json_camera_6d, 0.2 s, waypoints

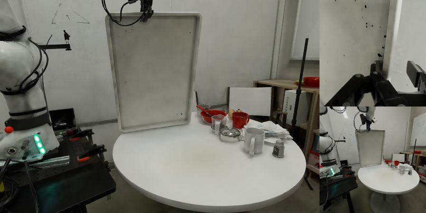R -72 -415 852, -23 29 93, -24 -94 24, 45. Camera 459, -5 -96 -28
{"arm": {"position": [-0.072, -0.415, 0.852], "rotation": [-0.941, 0.171, -0.293, -0.245, -0.940, 0.237], "gripper": 0.045}}

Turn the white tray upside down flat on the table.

{"arm": {"position": [-0.102, -0.404, 0.835], "rotation": [-0.963, 0.175, -0.204, -0.249, -0.868, 0.430], "gripper": 0.044}}
